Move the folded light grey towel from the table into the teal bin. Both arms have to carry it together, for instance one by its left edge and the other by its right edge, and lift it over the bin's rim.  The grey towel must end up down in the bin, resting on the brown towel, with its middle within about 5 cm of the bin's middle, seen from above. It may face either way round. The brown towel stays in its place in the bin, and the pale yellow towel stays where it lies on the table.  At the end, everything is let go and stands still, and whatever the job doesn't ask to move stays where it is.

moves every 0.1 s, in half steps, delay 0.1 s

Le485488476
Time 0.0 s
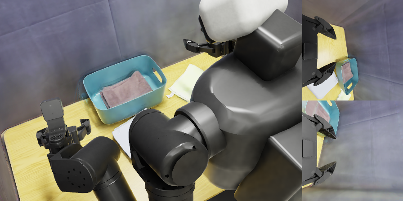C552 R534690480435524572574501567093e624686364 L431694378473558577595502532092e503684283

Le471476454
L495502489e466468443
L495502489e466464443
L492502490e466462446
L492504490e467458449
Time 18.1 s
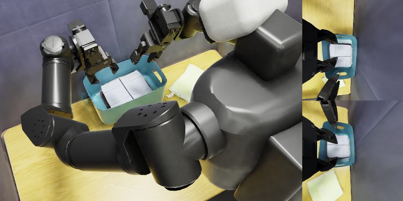C552 R487706454465591520585523547056e592661434 L456707436508594532585477547056e449652342

hold
hold
hold
hold
hold
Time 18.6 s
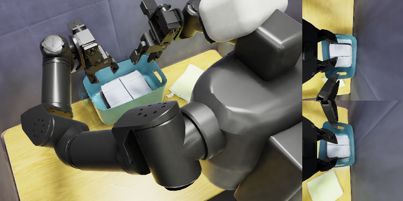C552 R487706454464591520585523547056e592661434 L456707437508594532585477547056e449652342

hold
hold
hold
hold
hold
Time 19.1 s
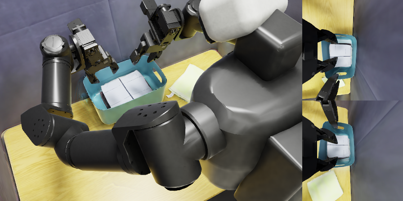C552 R487706454464591520585523547056e592661434 L456707437508594532585477547056e449652342

hold
hold
hold
hold
hold
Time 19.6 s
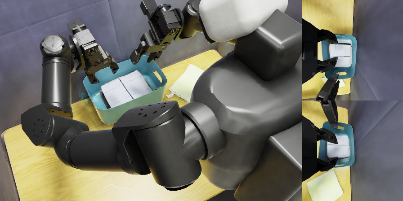C552 R487706454464591520585523547056e592661434 L456707437508594532585477547056e449652342

done
